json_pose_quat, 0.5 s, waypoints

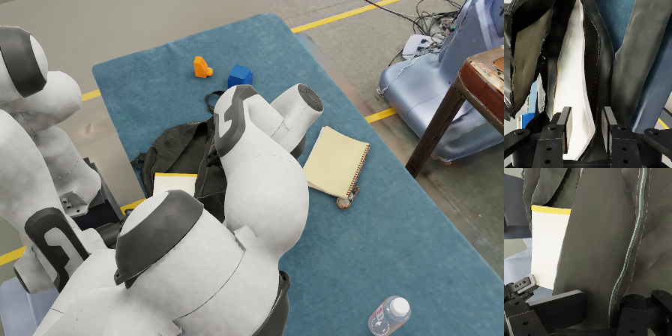R 370 24 156, -49 27 -83, 80 -25 -55, 0. L 163 35 49, 89 24 -39, -35 -20 -92, 25. Camera 172 -516 1048, 25 48 -84, 89 -45 0
{"right": {"position": [0.370, 0.024, 0.156], "rotation": [0.262, -0.782, -0.552, 0.126], "gripper": 0.000}, "left": {"position": [0.163, 0.035, 0.049], "rotation": [0.421, -0.688, 0.471, -0.357], "gripper": 0.025}}

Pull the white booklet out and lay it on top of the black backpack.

{"right": {"position": [0.370, 0.024, 0.157], "rotation": [0.263, -0.781, -0.553, 0.126]}, "left": {"position": [0.166, 0.040, 0.048], "rotation": [0.417, -0.688, 0.476, -0.355], "gripper": 0.000}}
